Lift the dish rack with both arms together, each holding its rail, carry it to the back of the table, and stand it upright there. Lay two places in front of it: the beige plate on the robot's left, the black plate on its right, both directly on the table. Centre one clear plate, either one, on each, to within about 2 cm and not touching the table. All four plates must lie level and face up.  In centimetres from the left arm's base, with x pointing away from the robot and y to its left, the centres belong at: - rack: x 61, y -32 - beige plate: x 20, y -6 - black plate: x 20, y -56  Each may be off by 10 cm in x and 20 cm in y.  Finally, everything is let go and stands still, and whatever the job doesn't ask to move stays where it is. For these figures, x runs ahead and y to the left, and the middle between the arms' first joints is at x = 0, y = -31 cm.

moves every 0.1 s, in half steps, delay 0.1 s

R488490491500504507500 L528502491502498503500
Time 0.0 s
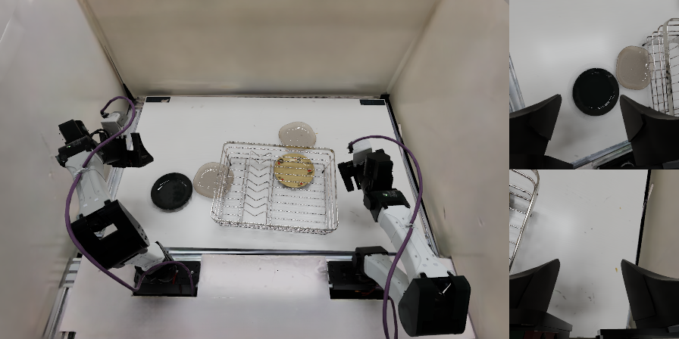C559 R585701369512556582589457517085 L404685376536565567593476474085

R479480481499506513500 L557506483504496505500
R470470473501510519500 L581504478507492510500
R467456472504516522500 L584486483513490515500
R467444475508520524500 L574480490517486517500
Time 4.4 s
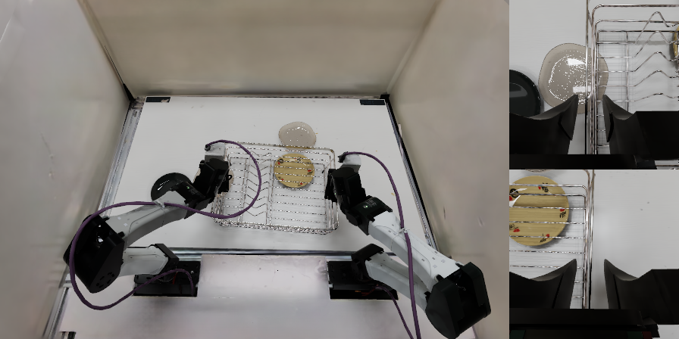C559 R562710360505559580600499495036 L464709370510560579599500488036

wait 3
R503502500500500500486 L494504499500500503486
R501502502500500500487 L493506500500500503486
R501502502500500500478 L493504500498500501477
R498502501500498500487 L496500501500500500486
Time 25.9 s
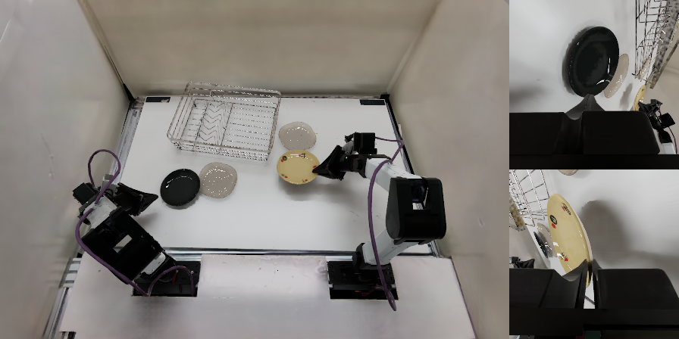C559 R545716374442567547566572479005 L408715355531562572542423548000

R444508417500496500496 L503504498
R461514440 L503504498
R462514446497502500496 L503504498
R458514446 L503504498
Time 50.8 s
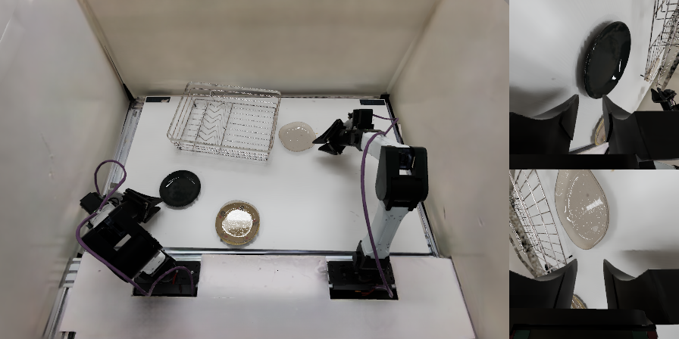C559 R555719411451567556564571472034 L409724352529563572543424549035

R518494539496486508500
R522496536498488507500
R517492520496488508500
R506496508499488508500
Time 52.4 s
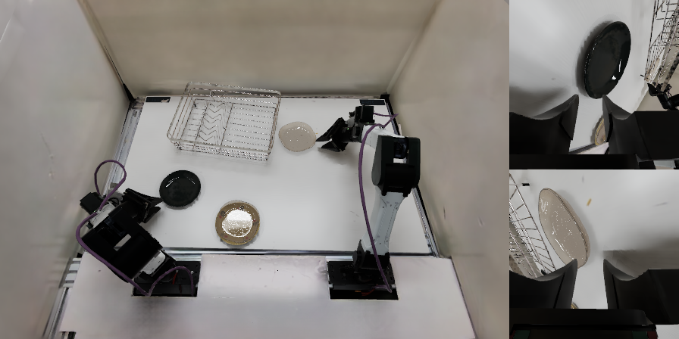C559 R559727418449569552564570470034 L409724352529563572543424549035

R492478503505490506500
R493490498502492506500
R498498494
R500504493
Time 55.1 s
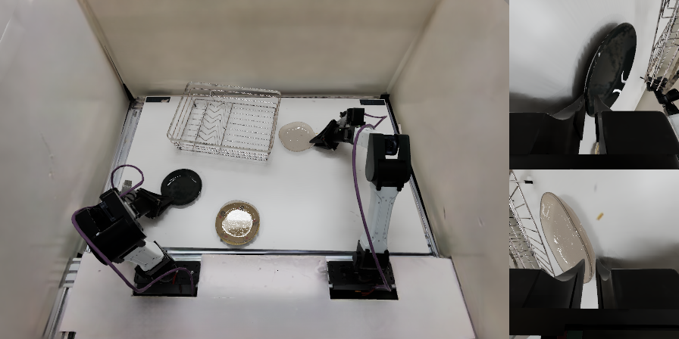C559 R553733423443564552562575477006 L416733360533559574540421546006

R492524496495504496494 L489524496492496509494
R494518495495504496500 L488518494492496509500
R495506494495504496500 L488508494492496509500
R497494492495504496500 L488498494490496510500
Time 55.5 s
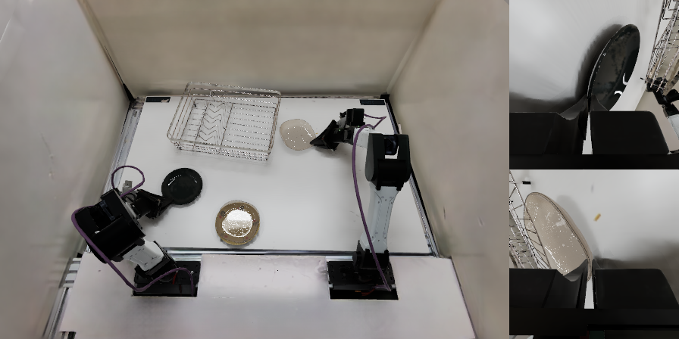C559 R553734423443564552562575476003 L416733360533559574540420545005

R501482487495504496498 L488480494490496510496
R507468482495504496498 L488462497492496509496
R515444477495504496498 L485440503496498508496
R520420473 L483422507500500507496
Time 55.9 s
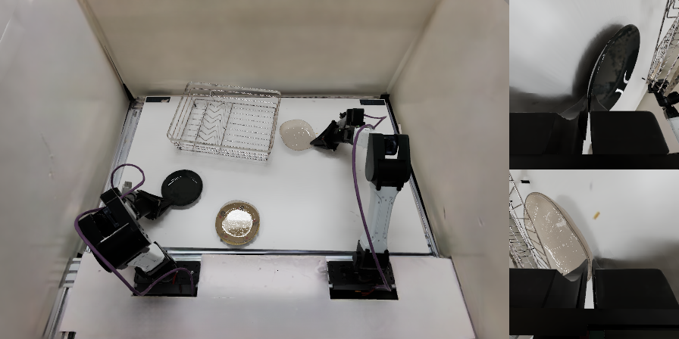C559 R553734421444565550562574474003 L416729358531562572540423550005

R519392479 L486414508500500507496
R521370487506502495498 L490412503
R514390495508500497498 L493438500
R507418500508500497498 L493466500
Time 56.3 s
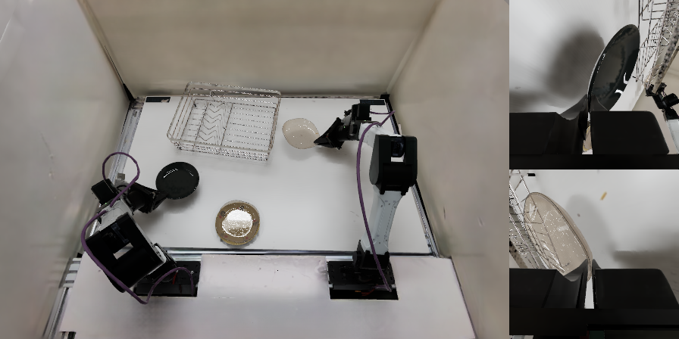C559 R556722419445567550563573472003 L415717359530562573542423548005

R500452497506500498498 L494488499
R500470493 L491492502
R500468497 L488490507
R500468500507500500498 L486488511503500508496
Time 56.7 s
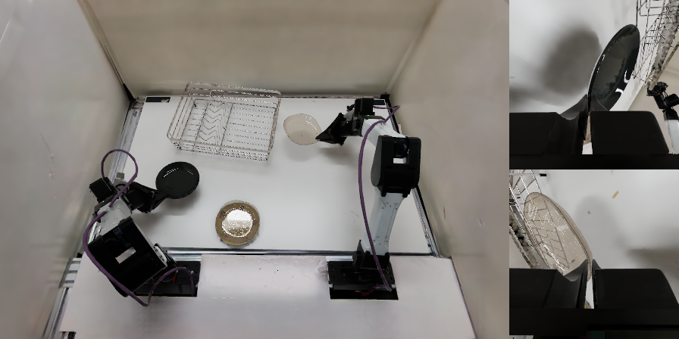C559 R556720418445567549563572472003 L416717358531564571540424551005

R500468500507500500498 L486488511505500506496
R501474502507500500498 L487490509505500506496
R500484500 L492496506
L498498504
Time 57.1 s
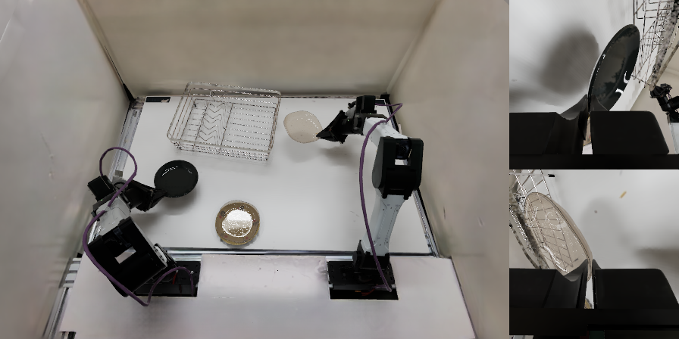C559 R556715419445565552563573475003 L415716359530563571542424550005

R500510497 L498498504
R500512497 L498498504
R500512497 L497498502
R500512497 L497498502
R500510500
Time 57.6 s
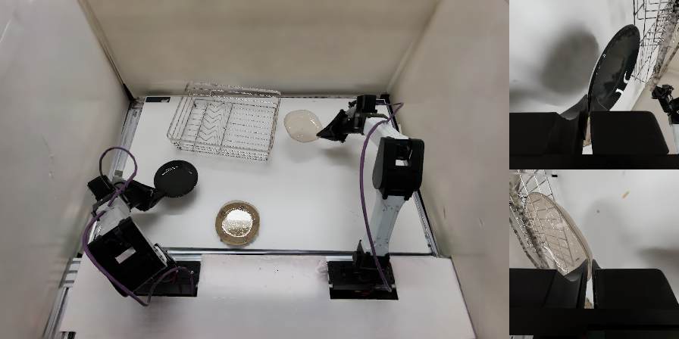C559 R556715418445566551563573474003 L415716359530563571542424550005

R501506502
R500504503
R500504503
R500504503
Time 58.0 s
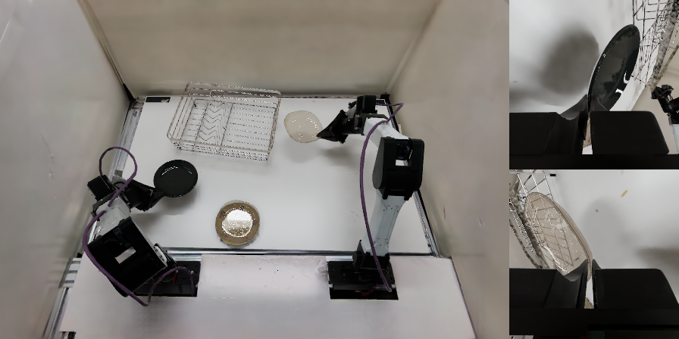C559 R556715418445566551563573474003 L415715359529563572543424549005

R500504503
R498504501
R500506500
R500506500
R500506500
R500506500
R500506500 L531498495499504498496
R500506500 L560494491499508498496
R500504500 L585494484499510498496
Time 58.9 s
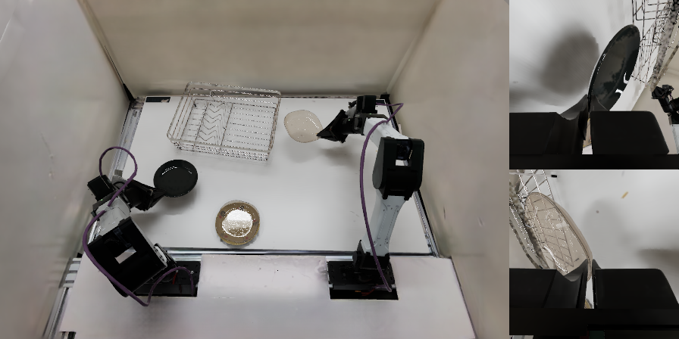C559 R556715419445565552563573475003 L417714360530563572545424547005

L598498475498508497496
L596510469492504493496
L568516475490498493496
L563518478488496494496
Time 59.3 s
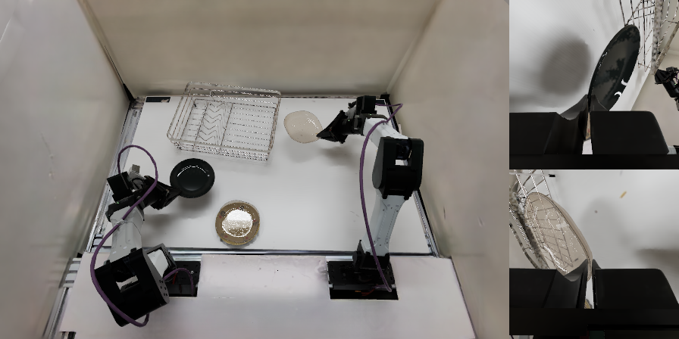C559 R556716419445566551563573474003 L433711357538560570551423539005

L566518479489494496496
L578518477489496496496
L563516481492496496496
L553516488490492497496
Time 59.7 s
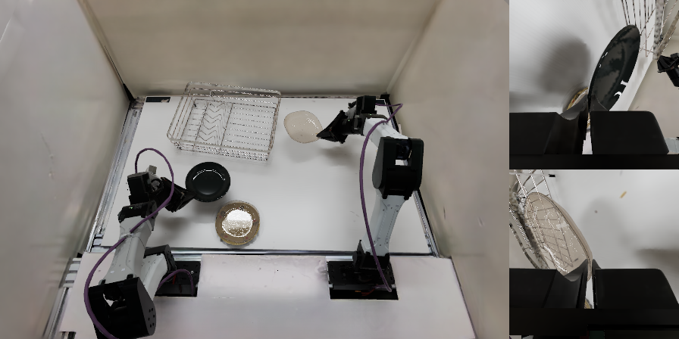C559 R556716419445566551563573474003 L447710354543561566552423536005

L554520490492490499496
L569518486493494500496
L554516490496492501496
L549514496497488500496
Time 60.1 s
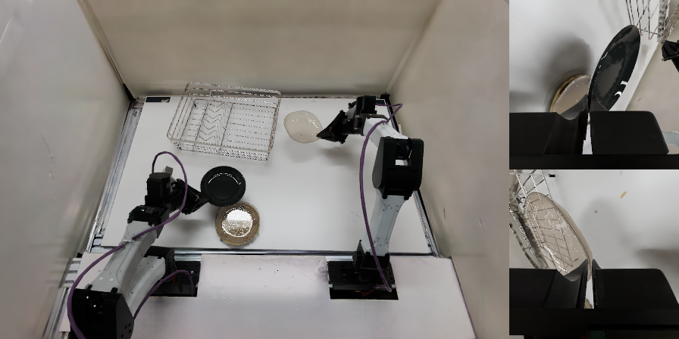C559 R556716419445566551563573474003 L459710350548563562555424535005

L551514502498486501496
L564512500500490500496
L553514501500490500496
L549510509500488500496
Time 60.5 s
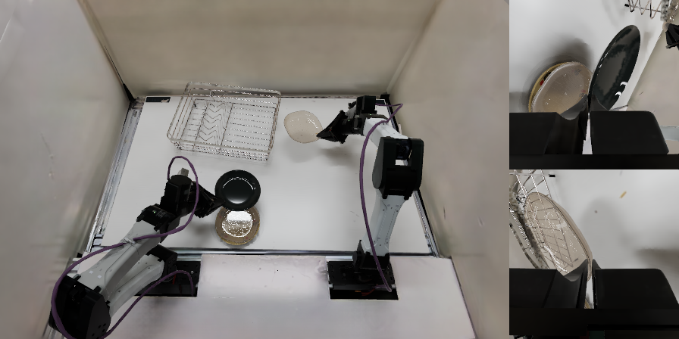C559 R556716419445566551563573474003 L471712346550564558557425534005

L554504512502486499496
L573496511506492498496
L564486513509492496496
L565478521511490494496
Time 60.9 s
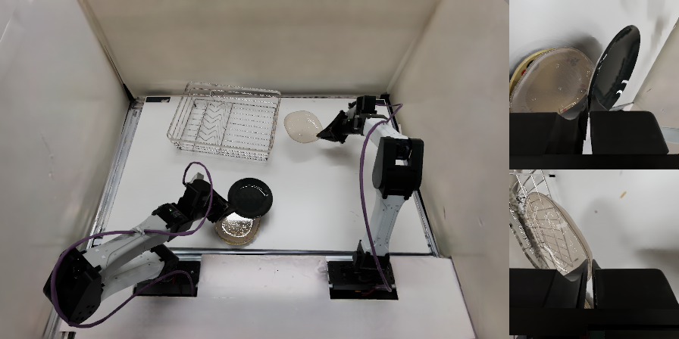C559 R556716419445566551563573474003 L481715343551568554561428533005

L568478522511490492496
L581482519510492493496
L568484515510494493496
L569484516510492493496
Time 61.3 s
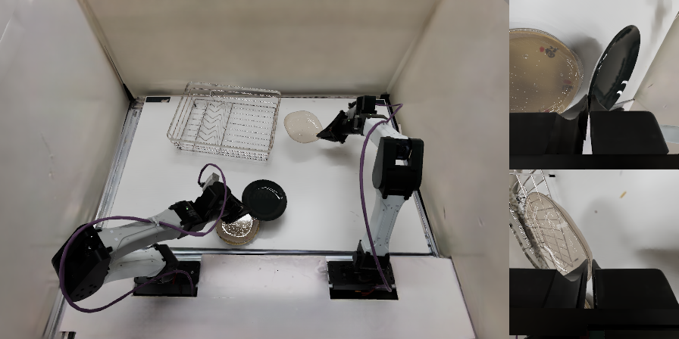C559 R556716419445566551563573474003 L492715342552567552562428531005

L572482517510494493496
L587486513510496493496
L572488509507496492496
L570488511508494491496
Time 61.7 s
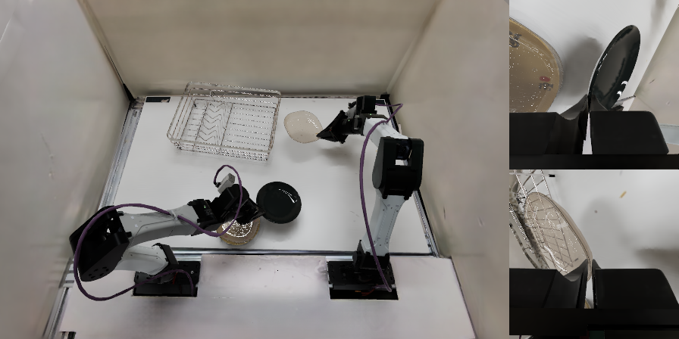C559 R556716419445566551563573474003 L504715340555567550563428528005

L573488511508494491496
L588492508507496492496
L573492508507498492496
L573492508507496492496
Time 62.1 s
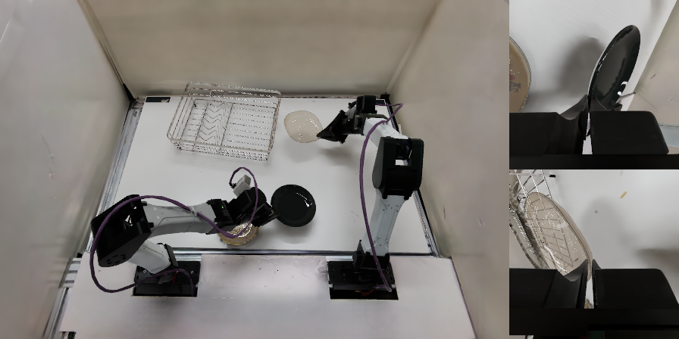C559 R556716419445566551563573474003 L516716338557566548564427525005

L573492508508496494496
L588496505508498494496
L571496505506498495496
L564510505505498494496
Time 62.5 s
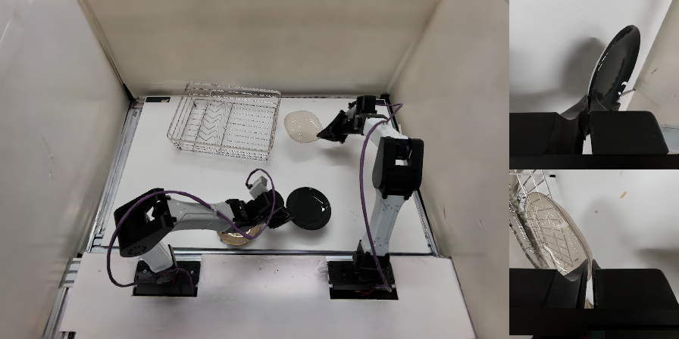C559 R556716419445566551563573474003 L529718336560566546564427521005

L560520508505496494496
L564526505505496494496
L546534506506496495496
L527528510507494492496
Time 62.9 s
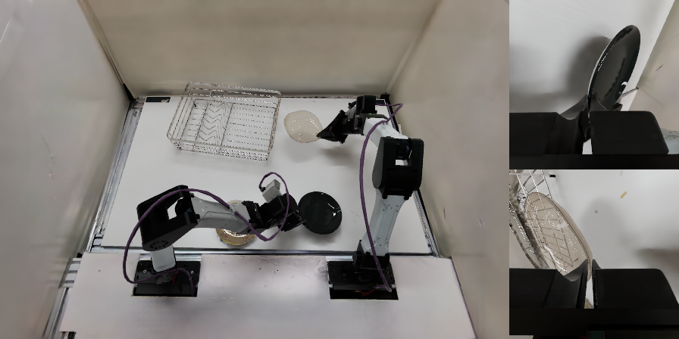C559 R556716419445566551563573474003 L537724335560567544566427520005

L512522516507490492496
L507520517507490492496
L502522516506490495496
L496520515505490496496
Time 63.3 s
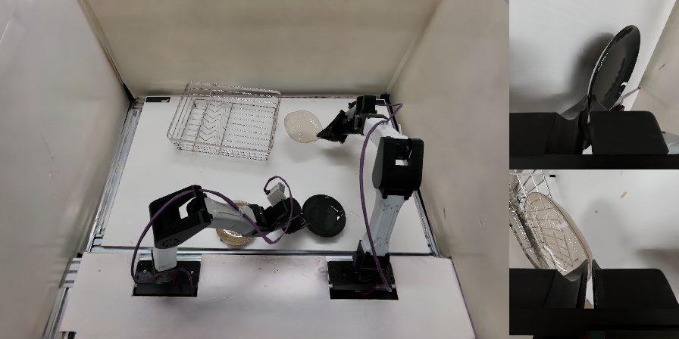C559 R556716419445566551563573474003 L540726336562565544564425519005

L492522513504490499496
L488524511504490499496
L488528511504490499496
L486532511503490500496
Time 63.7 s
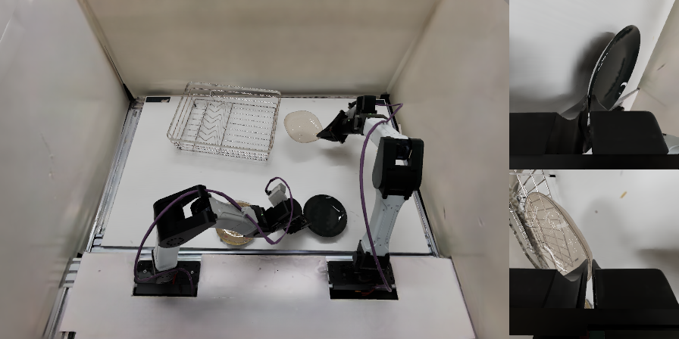C559 R556716419445566551563573474003 L541728336563564544563424519005

L484530509503490500496
L484524509503490500496
L484516509503490500496
L484514509503490500496
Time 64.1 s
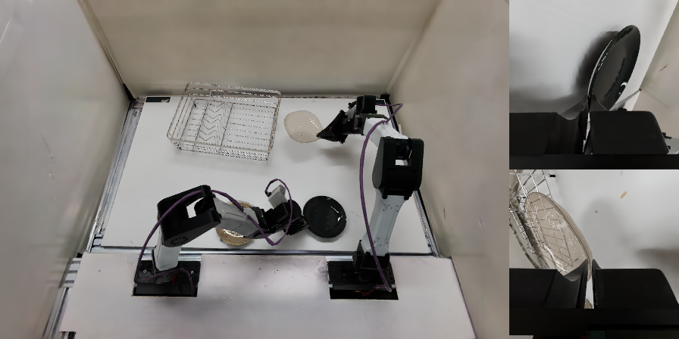C559 R556716419445566551563573474003 L541730336563564545563424519005

L484514509504490502496
L484514509504490502496
L486514508504492502496
L489508506503494500496
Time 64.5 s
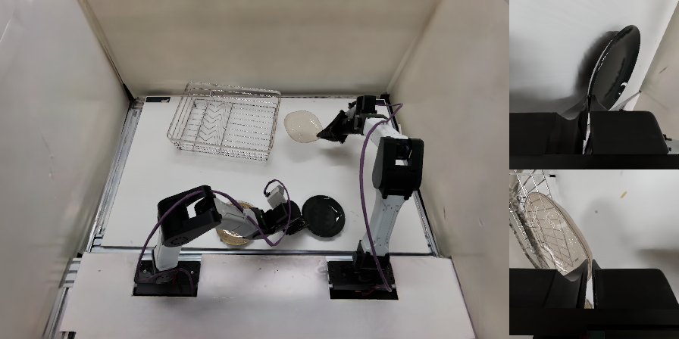C559 R556716419445566551563573474003 L539731337561563547563425520005

L495504504
hold
hold
hold
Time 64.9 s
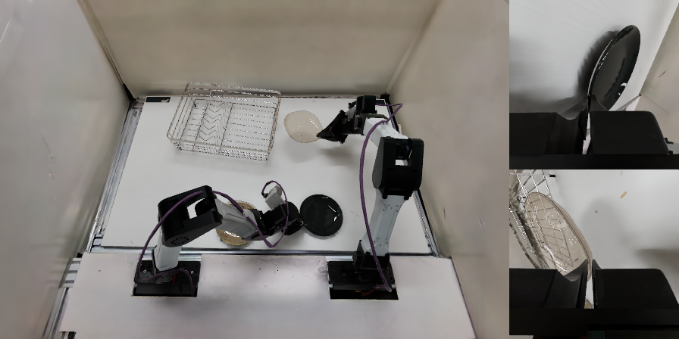C559 R556716419445566551563573474003 L538732338561563549562424520005

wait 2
L502498499498502501514
L504496499498502501508
L507492500498502501518
L510488500498502501509
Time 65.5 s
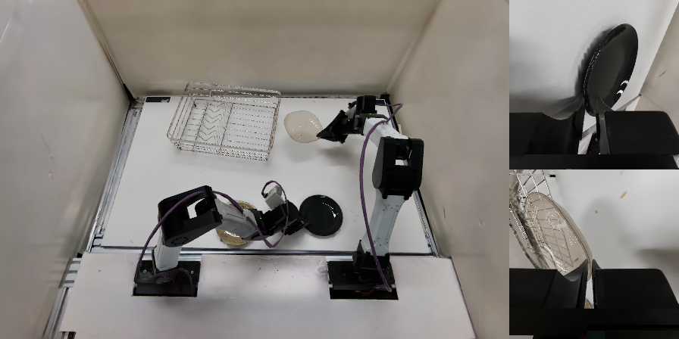C559 R556716419445566551563573474003 L538732338561563549562424520015

L506488501498502501512
L503488498498502501506
L481488491
L464486484
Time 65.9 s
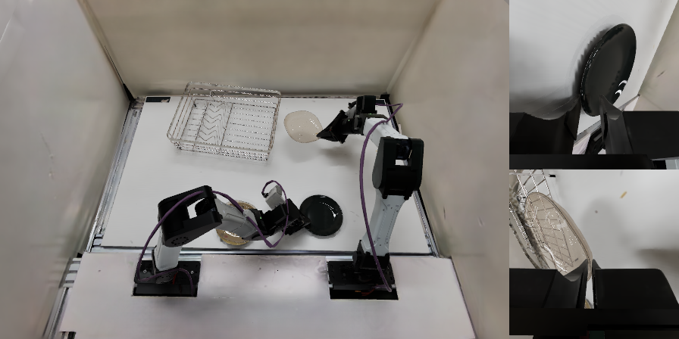C559 R556716419445566551563573474003 L538731338561562549561424520027

L447454479500502503508
L438424476500502503508
L451396481498502501513
L458392484500502503508
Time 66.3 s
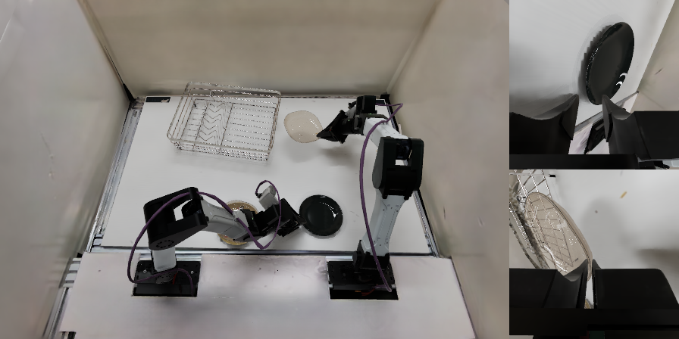C559 R556716419445566551563573474003 L533721336563560550559422520037

L465438486497502510505
L473480490495502514500
L485500493497502512500
L491500494497502510500
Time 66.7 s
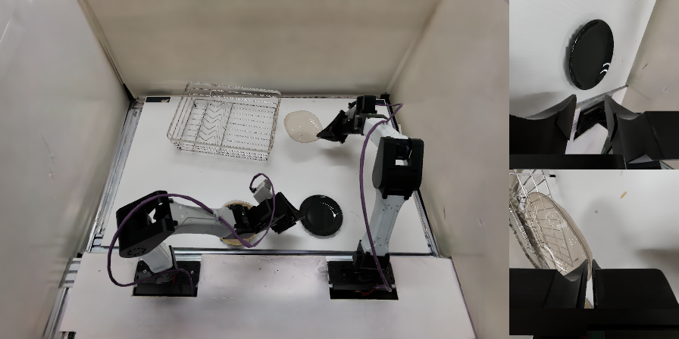C559 R556716419445566551563573474003 L529715334562561549560423520042

L495492496498502507500
L498490497
L499488498
L499490498
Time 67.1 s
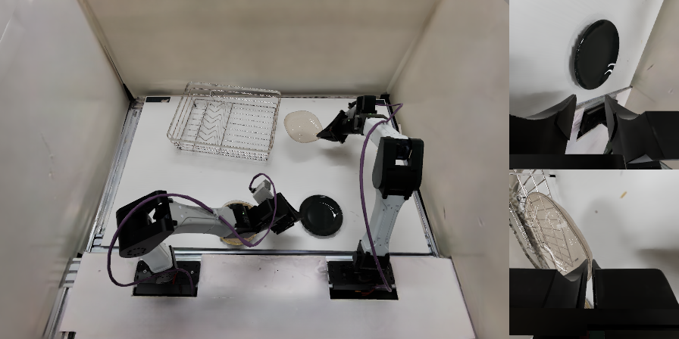C559 R556716419445566551563573474003 L529715334560563549562425521042

L498494497
L499492498
L502492499
L503494500
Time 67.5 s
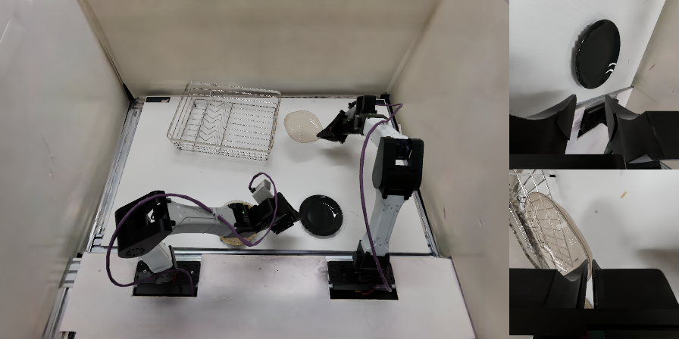C559 R556716419445566551563573474003 L528714334560564548563425521042

L503496500
hold
hold
hold
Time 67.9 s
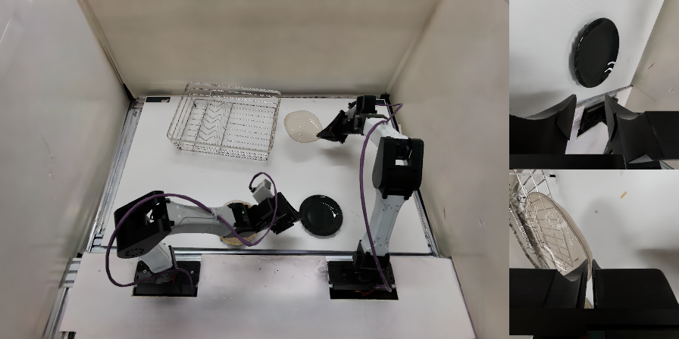C559 R556716419445566551563573474003 L528714334560564548563425520042

R502484476499498498498
R506468451
R512446412498496494498
R517422378500494493498
R516418374501492494498
R513430383501492494498
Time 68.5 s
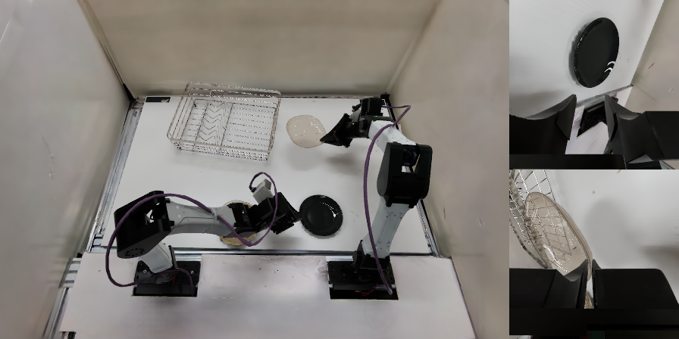C559 R559704405446567551566572477003 L528714334560564548563425520042

R510458388496490495498
R505490409490492497498
R504500405488492497498
R506498401490492497498
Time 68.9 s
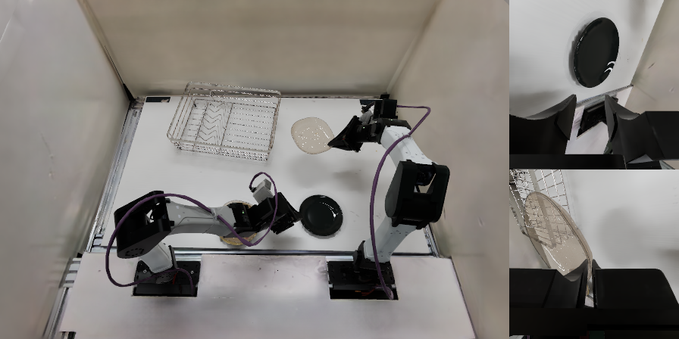C559 R561699395446568550568570479003 L528714334560564548563425520042

R507492388492492496498
R503488406493494498498
R503496406496494498498
R502512402493492498498
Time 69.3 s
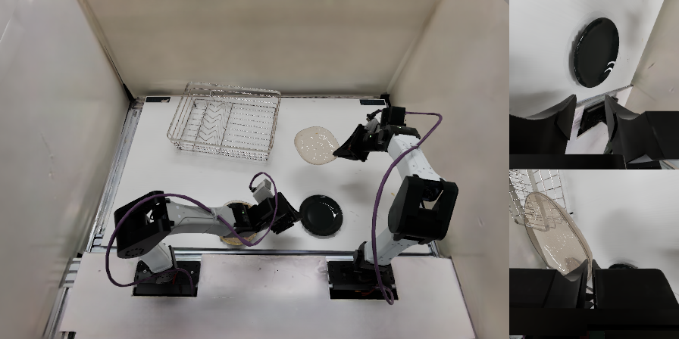C559 R563696383446569549570568480003 L528714334560564548563425520042

R506526386489492498498
R504520408490492497498
R504528410493492498498
R501540407493492498498
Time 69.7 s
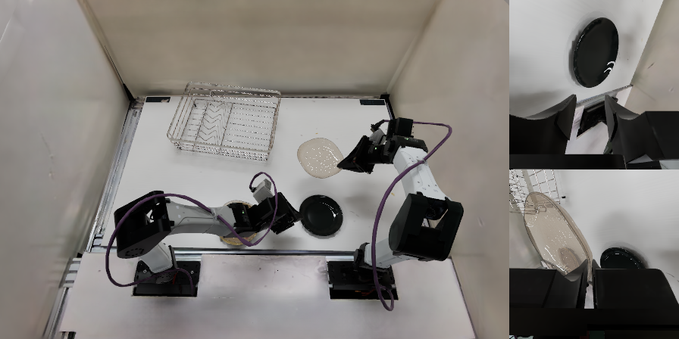C559 R565697372447571547572567481003 L528714334561564548563425520042

R503556396490492500498
R500544416492492499498
R499546421493492500498
R498552420494490499498
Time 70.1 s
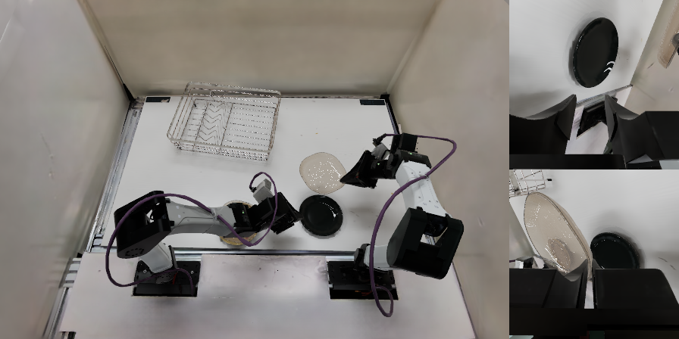C559 R566703361447573545574565482003 L528714334561563548563425520042

R500566406493492500498
R499554421493492500498
R497552428496492501498
R494552435496492501498
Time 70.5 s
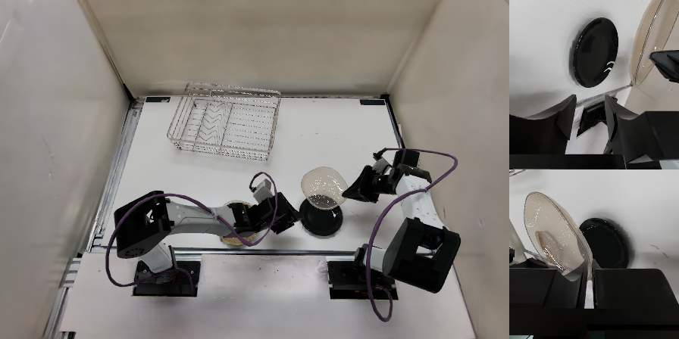C559 R568710351448574543576563483003 L528714334561563548563425520042

R493558433494492502498
R493552440496494501498
R494540455497494502498
R492536466497494502498
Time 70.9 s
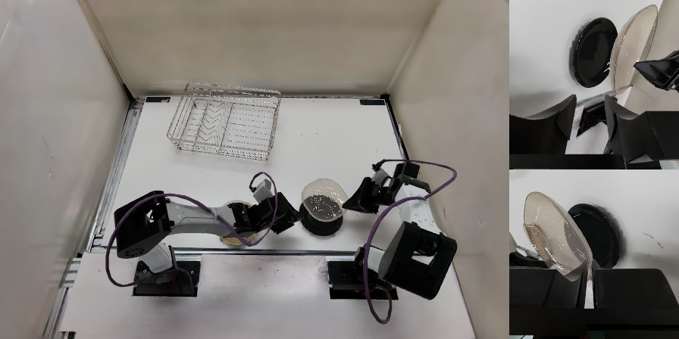C559 R569716343448575541576562483003 L528714334561563548563425520042

R491534474
R488536477498496504498
R488536477496498505498
R487536479495498506498
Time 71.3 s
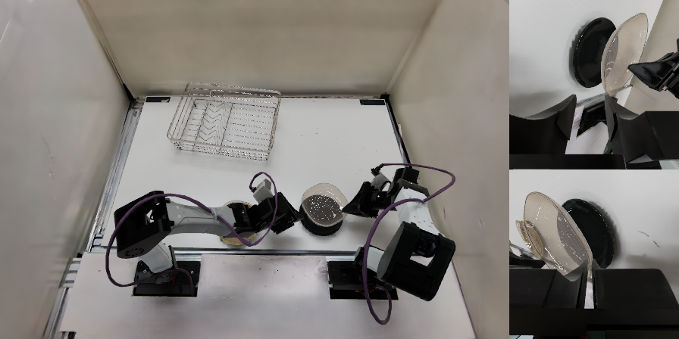C559 R569720342448575541577562485003 L528714334561563548563425520042

R489534481495498506498
R489534481495500506498
R487530479495500506498
R487524479495500506498
